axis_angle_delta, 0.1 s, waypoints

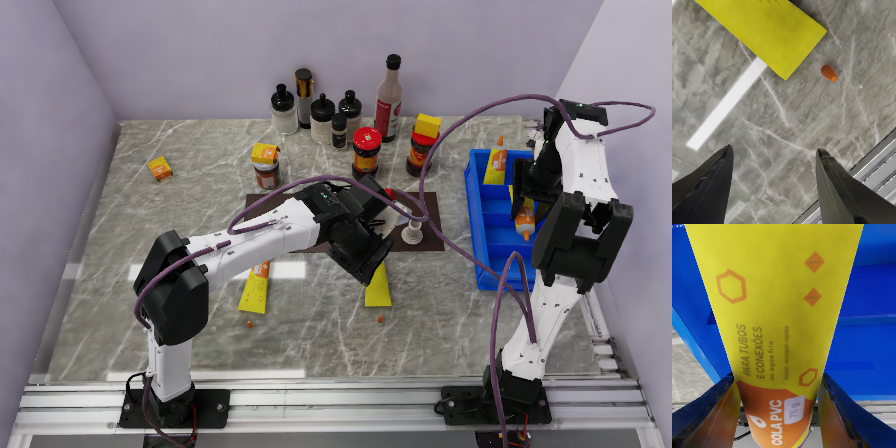R 350 -396 134, 1 5 -100, -20 -98 -5, 41. L 228 -50 128, 12 -38 -92, -74 -65 17, 48. Camera -181 1 957, 53 -1 -85, -1 -100 0

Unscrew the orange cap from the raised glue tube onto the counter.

right position: 0.0 8.1 3.1; rotation: 0.30 -0.01 -0.96 13.3; gripper: 0.0
left position: 2.3 1.0 0.7; rotation: -0.02 -0.80 -0.60 18.6; gripper: 4.8
